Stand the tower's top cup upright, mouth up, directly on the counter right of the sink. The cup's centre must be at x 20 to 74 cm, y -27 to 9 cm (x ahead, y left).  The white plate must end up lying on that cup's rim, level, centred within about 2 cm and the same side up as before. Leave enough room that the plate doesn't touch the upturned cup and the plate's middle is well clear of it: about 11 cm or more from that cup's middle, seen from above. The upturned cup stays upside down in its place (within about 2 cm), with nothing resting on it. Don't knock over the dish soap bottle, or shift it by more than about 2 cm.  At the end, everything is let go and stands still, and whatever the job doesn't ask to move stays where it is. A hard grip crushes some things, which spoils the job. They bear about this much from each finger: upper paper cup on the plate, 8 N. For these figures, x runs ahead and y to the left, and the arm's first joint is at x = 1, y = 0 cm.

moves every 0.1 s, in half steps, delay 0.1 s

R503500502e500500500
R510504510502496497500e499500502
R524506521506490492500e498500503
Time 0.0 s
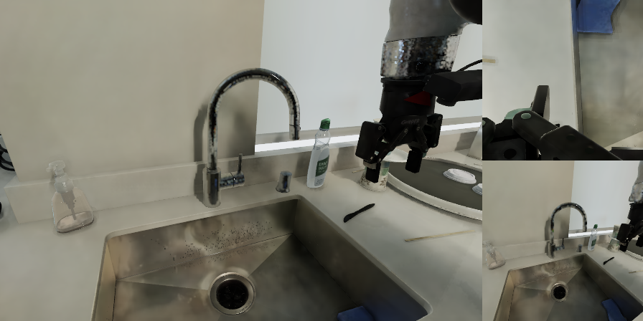C524 R569549340510599498405509469088e642455256

R541510535510482485500e497498505
R557514548512476479500e495498507
R570516560514470473500e494498508
R581516572516464470500e493498510
R589514583516458465500e494498513
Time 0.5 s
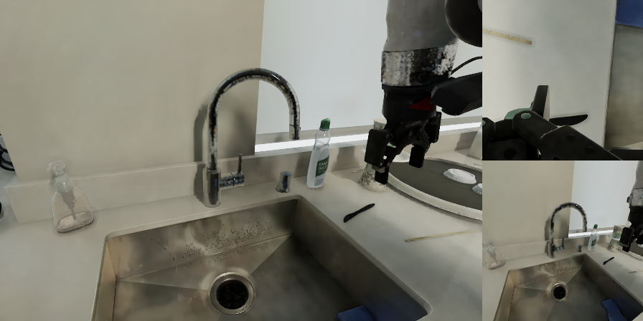C524 R577551347522597506412523458088e641454257

R594510589514452461500e494498513
R595504594513448456500e493498514
R596498597512444450500e492498516
R594494600510440446500e492498516
R589488600507436444500e492498516
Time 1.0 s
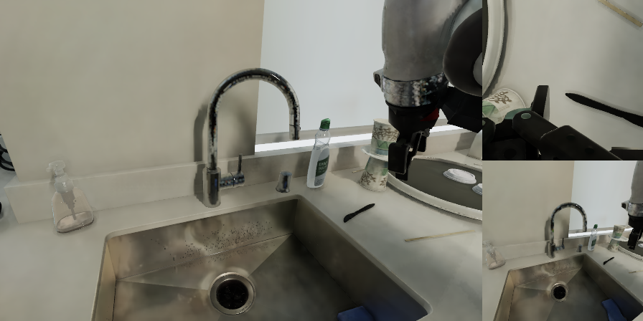C524 R595551363544586526439550439088e640454260

R582484600505434440500e493498514
R576480598501432438500e494498515
R567478594499432434500e494498515
R556478589496432432500e493498517
R545478584492434429500e493498517
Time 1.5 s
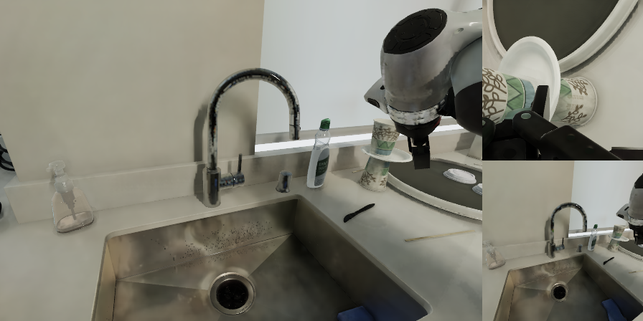C524 R610547382559562552494567426088e638454263

R534480579490436430500e493498517
R522482573488438429500e495500518
R513486567487440431500e496500517
R505490559487442431500e496500517
R499496550487446433500e497500515
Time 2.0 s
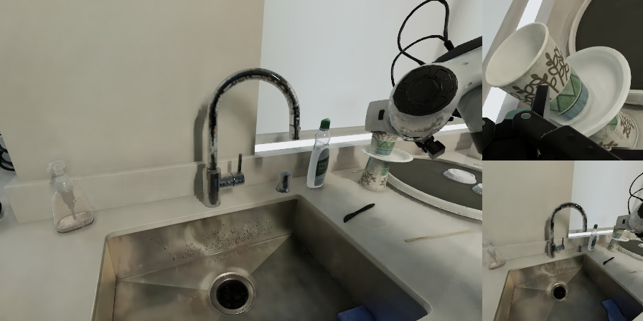C524 R615543396557537574553553433088e637453267

R495500543487450438500e497500512
R491504535487454441500e498500511
R490506529488458446500e499500509
R489506524489464452500e499500509
R489508519490470457500e500500507
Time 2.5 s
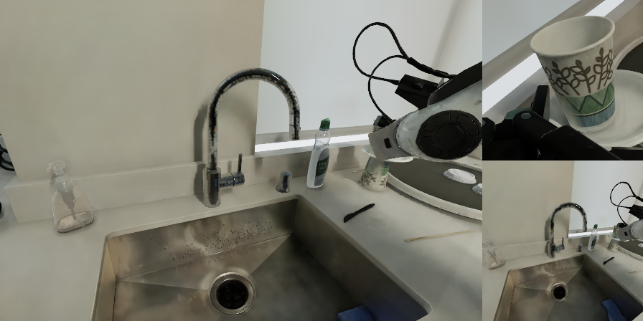C524 R612542404543521588586521453088e636453270

R493508514490474464500e501500506
R495508511492480473500e501500503
R500506507494486481500e502500501
R504504505495492489500e501500498
R505502503496496495500
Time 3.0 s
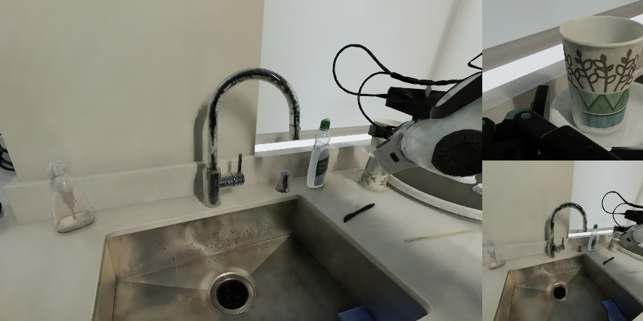C524 R610543406534517592594502465088e636453272

R506500502
R506500502
R506500502
R506498502
R504498501
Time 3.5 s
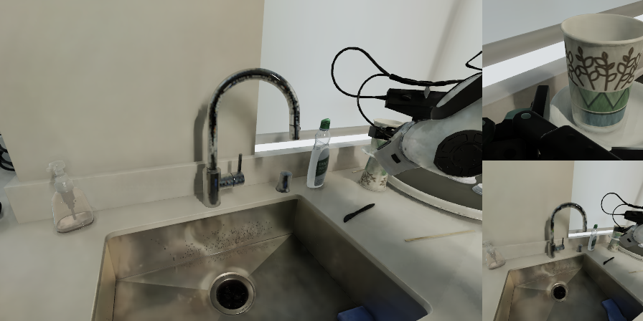C524 R610544406533518593594500466088e636453272

R503496499
R500494500
R500494500
R500494500
R501496498
hold
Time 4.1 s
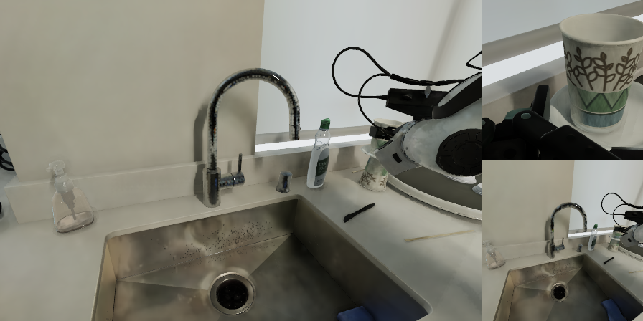C524 R611544406533518593594500466088e636453272

hold
hold
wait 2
R507512515
R513522531
R523538555
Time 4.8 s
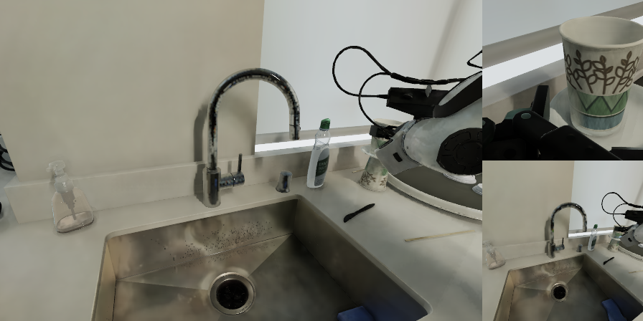C524 R611543407533518593594499467088e636453272

R527554574
R515548566
R511550573
R507550578
R509542583
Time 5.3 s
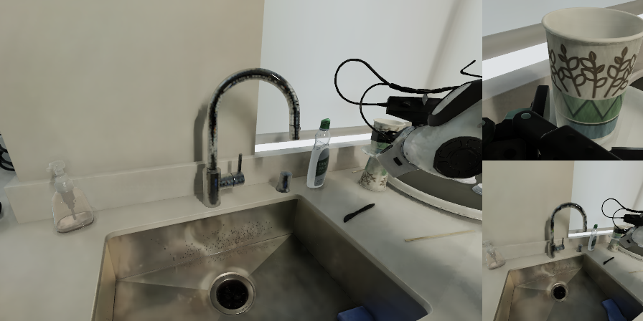C524 R617549415533518593594497467088e635454281

R512538588
R512534588
R509532586
R505530574
R502528564
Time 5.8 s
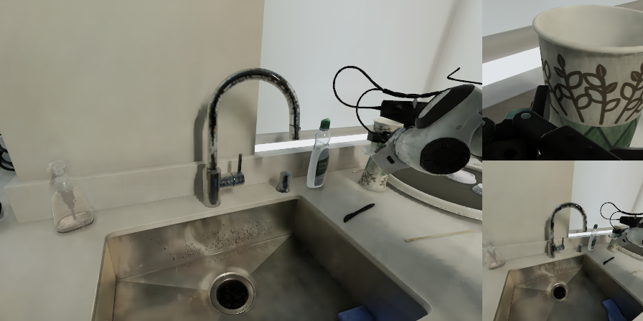C524 R622552426534517593594497466088e634456291

R497524554
R496522545
R492520536501500506492
R491518528501500506492
R490516522501500506494
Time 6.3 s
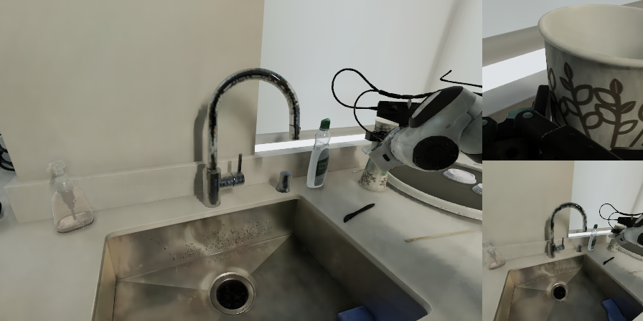C524 R623553433534518593594497466083e633458297

R490514518
R490514518
R491514513
R493494510
R495472507
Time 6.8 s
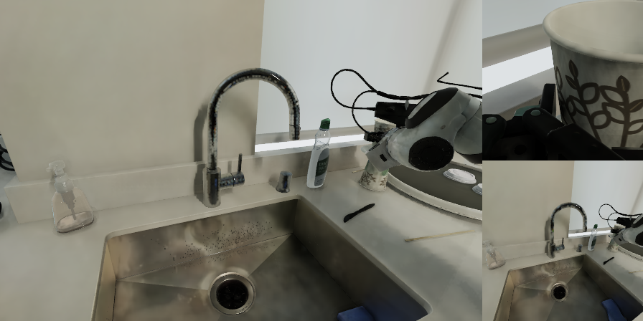C524 R622555434533518593594499466080e633459299

R496450502
R499434497
R504428491
R507426486
R508444481
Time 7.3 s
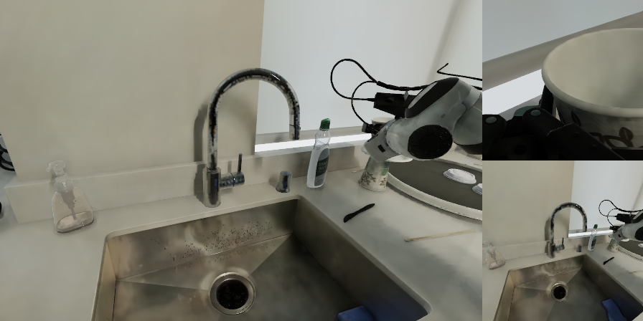C524 R621548437532517593595501467080e633458298

R508464481
R508480481
R510490482
R510492482
R510492482
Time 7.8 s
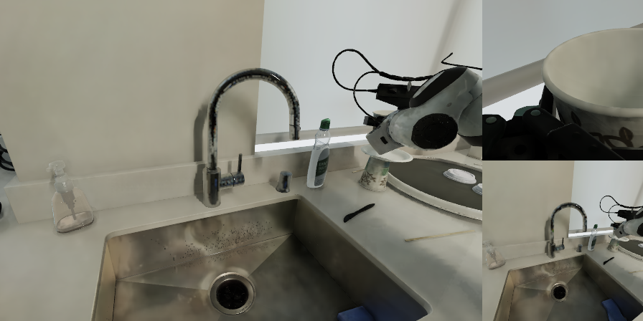C524 R621544437532517593595501468080e634457294

R508490481
R507490483
R505494486
R502498489
R502502494
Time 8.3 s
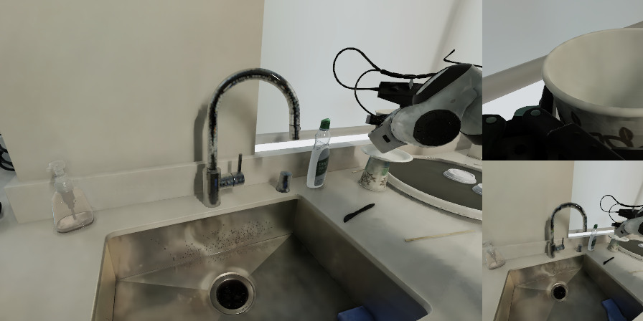C524 R622542435533518593594500466080e634456292

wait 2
R498500503
R498500503
R498500503
R506500480
R512502457
R521500430502502501500
